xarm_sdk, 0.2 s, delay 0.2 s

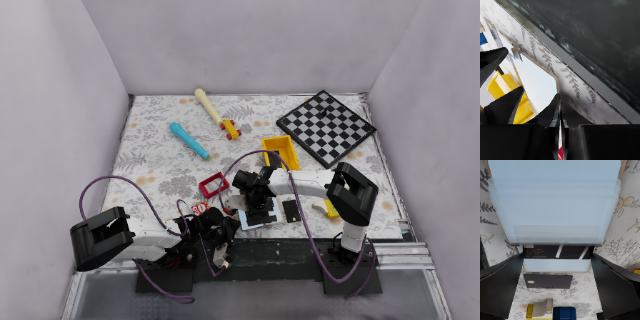R 161 -34 26, -2 9 -100, 98 21 0, 84. L 111 63 11, 11 -73 -67, -9 66 -74, 0. Camera -195 54 953, 53 0 -85, -1 -100 -1
right.set_servo_cartesian([161.1, -34.1, 26.1, -180.0, -5.5, 102.2])
right.set_gripper_position(780)
left.set_servo_cartesian([111.3, 63.2, 10.8, -132.1, 0.4, -171.9])
left.set_gripper_position(0)

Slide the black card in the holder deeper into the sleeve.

right.set_servo_cartesian([157.7, -28.8, 22.2, -179.5, -4.6, 102.2])
right.set_gripper_position(732)
left.set_servo_cartesian([110.6, 64.3, 8.7, -132.5, 0.1, -172.0])
